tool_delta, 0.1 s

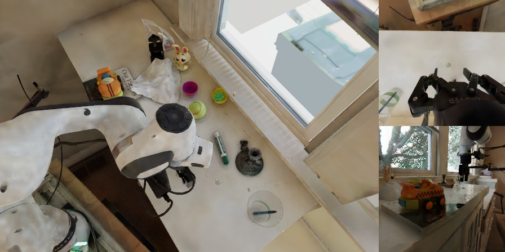R -26 759 236, 0 100 1, -56 -1 83, 82. Camera 811, 1 89 46, 100 -1 0

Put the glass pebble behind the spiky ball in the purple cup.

R499501500500501500501
